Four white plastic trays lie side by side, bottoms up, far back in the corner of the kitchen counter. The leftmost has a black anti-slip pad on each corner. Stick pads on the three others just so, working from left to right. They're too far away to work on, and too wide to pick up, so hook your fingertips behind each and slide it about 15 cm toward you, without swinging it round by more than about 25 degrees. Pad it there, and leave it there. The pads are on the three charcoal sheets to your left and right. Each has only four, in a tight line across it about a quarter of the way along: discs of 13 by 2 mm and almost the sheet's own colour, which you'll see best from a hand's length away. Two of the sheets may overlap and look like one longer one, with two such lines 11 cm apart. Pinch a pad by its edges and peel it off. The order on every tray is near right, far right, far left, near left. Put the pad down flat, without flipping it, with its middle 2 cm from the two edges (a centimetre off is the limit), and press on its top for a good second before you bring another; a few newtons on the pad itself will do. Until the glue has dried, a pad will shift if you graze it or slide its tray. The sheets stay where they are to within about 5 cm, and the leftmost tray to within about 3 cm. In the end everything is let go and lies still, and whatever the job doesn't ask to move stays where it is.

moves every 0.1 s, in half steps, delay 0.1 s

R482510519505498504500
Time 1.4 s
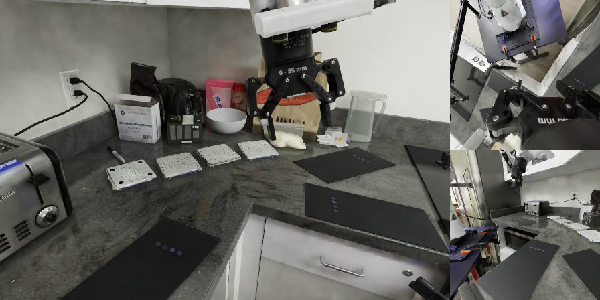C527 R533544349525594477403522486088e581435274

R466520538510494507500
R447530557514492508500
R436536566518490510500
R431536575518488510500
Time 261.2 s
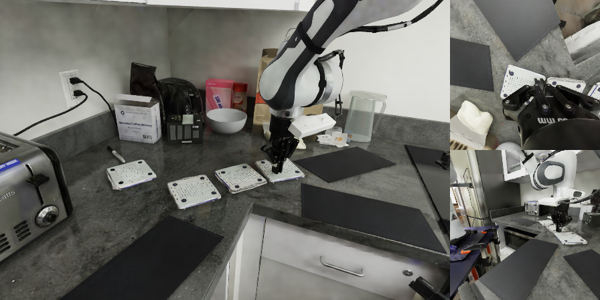C527 R541601415500600499419499441011e575462330

R489506507
R489504509
R490500514
R492494514
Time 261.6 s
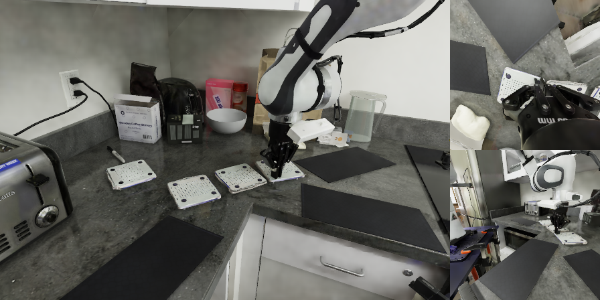C527 R541604414500600498419499441011e575463331

R493490517
R495488517
R495488517
R495488517
R495488515
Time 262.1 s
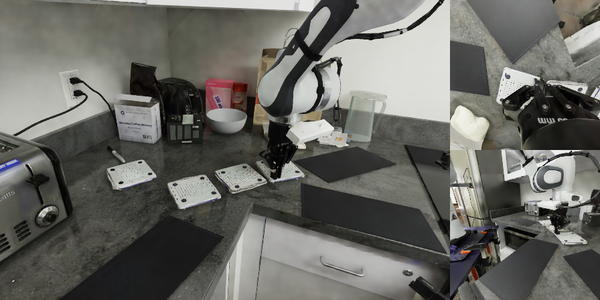C527 R540604415499600499419499442011e575464331

R498490512
R500492508
R503496503
R504498499
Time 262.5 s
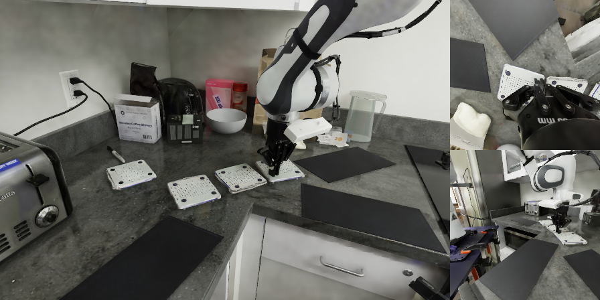C527 R539603416499600500418500443011e575464331

R505500497
R505500497
R505500497
R503500497
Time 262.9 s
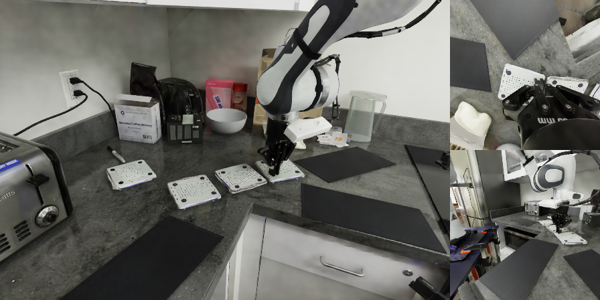C527 R539603416500600501418500442011e575464331

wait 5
R505502497
R507506496
R507508496
R506510495
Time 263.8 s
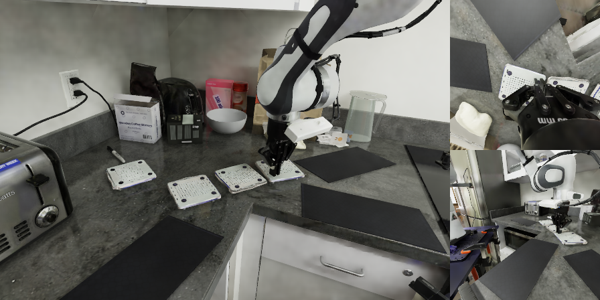C527 R540603416500600501418500443011e575464331

R503508497
R501506498
R500506500
R500504500
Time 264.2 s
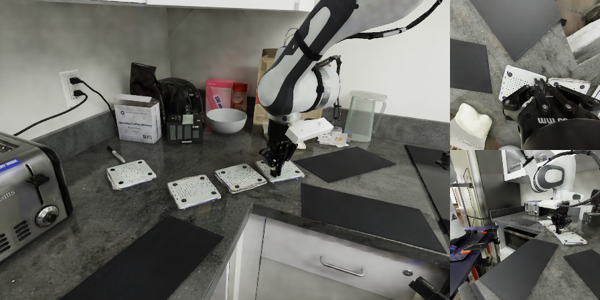C527 R540604416500600500418500443011e575464331

R500504500
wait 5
R499502502
R499504502
R499504502501500502514
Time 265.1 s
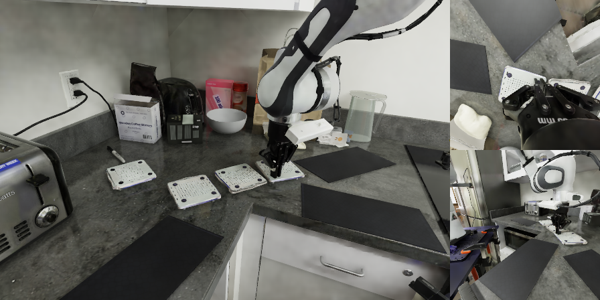C527 R541604416500600500418500442011e575464331

R499504502501500502510
R499500502501500502510
R499498502
R499488502
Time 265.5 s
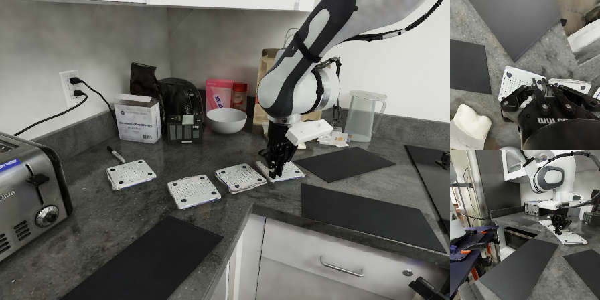C527 R540604416500600500418500443021e575464331

R500480500
R500480500
R500480500
R499482498499500502479
R499484498499500502479
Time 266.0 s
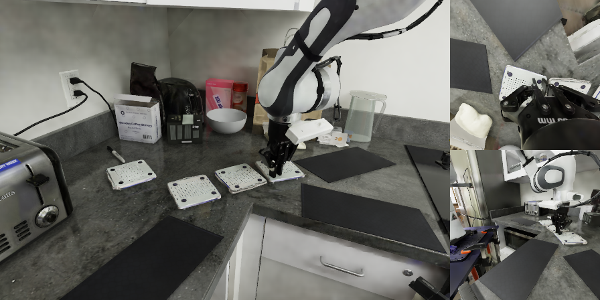C527 R541604417500600501418501443018e575464331

R499490496498500501482
R498496493498500501492
R499506491
R497512489
